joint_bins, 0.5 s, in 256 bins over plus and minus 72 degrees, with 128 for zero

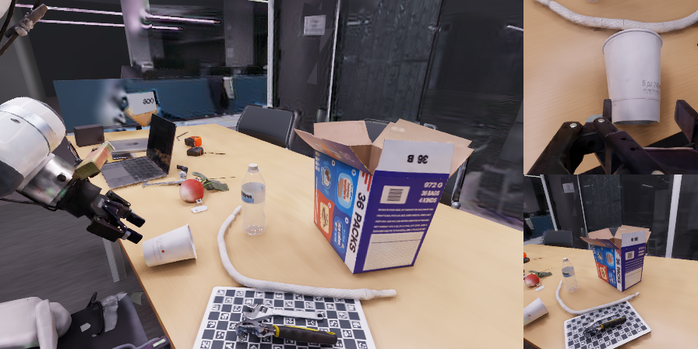R joints 59 17 16 -140 -68 126 -31, 243 386 97, 67 -22 -71, -31 -95 0, 64. Camera 166 -208 454, 53 76 -38, 82 -57 0

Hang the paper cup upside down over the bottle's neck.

127 131 127 129 124 129 129 186
